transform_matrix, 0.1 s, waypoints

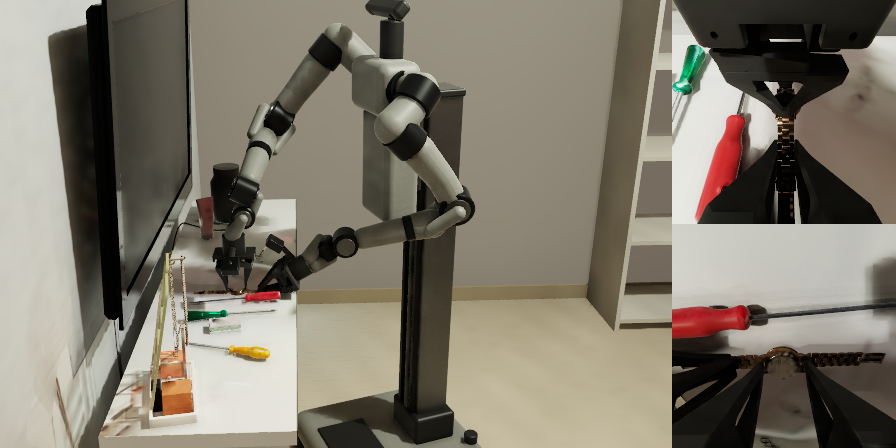R 451 11 23, -1 -1 -100, 94 -35 -1, 44. L 389 31 12, 82 -29 -50, -33 -94 1, 17. Base. Camera 858 1731 824, -34 -87 -34, -93 37 0
right matrix: 0.347 0.938 -0.014 0.451 0.938 -0.347 -0.008 0.011 -0.013 -0.010 -1.000 0.023; gripper: 0.044
left matrix: 0.472 -0.328 0.818 0.389 -0.158 -0.945 -0.288 0.031 0.867 0.006 -0.498 0.012; gripper: 0.017
base: 0.000 0.000 0.000

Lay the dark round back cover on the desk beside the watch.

right matrix: 0.343 0.939 -0.019 0.451 0.939 -0.343 -0.009 0.012 -0.015 -0.015 -1.000 0.021
left matrix: 0.481 -0.333 0.811 0.389 -0.167 -0.943 -0.289 0.031 0.861 0.003 -0.509 0.012; gripper: 0.011
